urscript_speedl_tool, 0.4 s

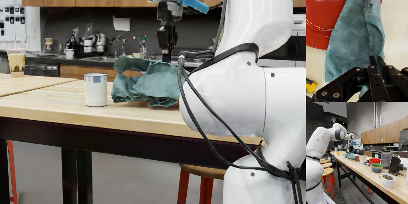R 41 125 1371, -4 99 -10, -36 -11 -93, 9. Camera 272, 0 18 98, 100 0 0

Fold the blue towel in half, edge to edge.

speedl(in_tool([-0.006, -0.097, 0.042, 0.21, 0.00, 0.01]), a=5)
rq_move(254)
